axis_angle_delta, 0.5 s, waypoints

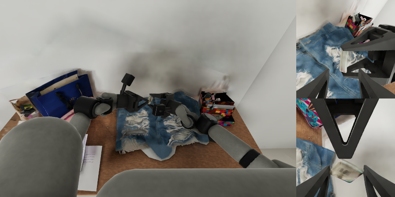R 519 45 217, 55 82 -16, 50 -17 85, 47. L 507 80 228, 45 -79 -42, -74 -59 32, 41. Base. Camera 62 60 687, 70 0 -71, 0 -100 0

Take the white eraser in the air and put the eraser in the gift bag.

right position: 0.1 0.0 0.0; rotation: -0.37 -0.34 0.86 0.3; gripper: 4.4
left position: 1.4 -2.4 -1.0; rotation: -0.92 -0.37 -0.13 0.2; gripper: 4.2
base: 0.0 0.0 0.0
